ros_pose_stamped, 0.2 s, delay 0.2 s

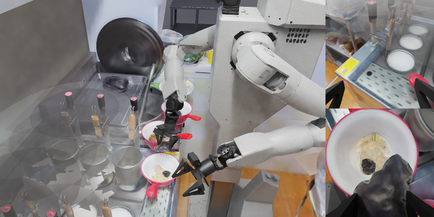R 328 161 131, 18 37 -91, 89 -46 -1, 58. L 237 428 192, 80 47 -38, 50 -86 0, 89. Camera 217 1082 982, 11 -82 -56, -99 -13 0
right_pose: {position: {x: 0.3282, y: 0.1613, z: 0.1315}, orientation: {x: -0.836, y: -0.508, z: -0.176, w: 0.111}}
right_gripper: {position: 0.0577}
left_pose: {position: {x: 0.2372, y: 0.4281, z: 0.1920}, orientation: {x: -0.801, y: -0.216, z: -0.540, w: 0.146}}
left_gripper: {position: 0.0894}

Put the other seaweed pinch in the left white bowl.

right_pose: {position: {x: 0.3357, y: 0.1931, z: 0.1283}, orientation: {x: -0.836, y: -0.504, z: -0.186, w: 0.112}}
right_gripper: {position: 0.0572}
left_pose: {position: {x: 0.2371, y: 0.4283, z: 0.1917}, orientation: {x: -0.801, y: -0.216, z: -0.539, w: 0.146}}
left_gripper: {position: 0.0892}
